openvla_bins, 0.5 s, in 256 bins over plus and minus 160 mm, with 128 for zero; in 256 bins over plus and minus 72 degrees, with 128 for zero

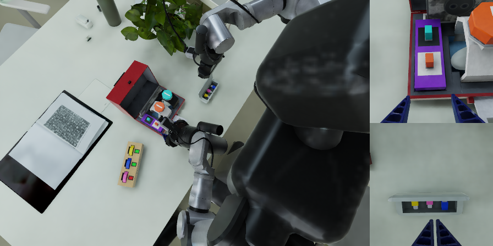R 102 -211 885, -5 25 97, 52 -82 23, 5. L -85 28 888, -63 -18 76, 52 -82 23, 49. Camera 918, 0 -27 -96

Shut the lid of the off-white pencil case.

117 136 156 126 132 127 12 128 128 128 128 128 128 118
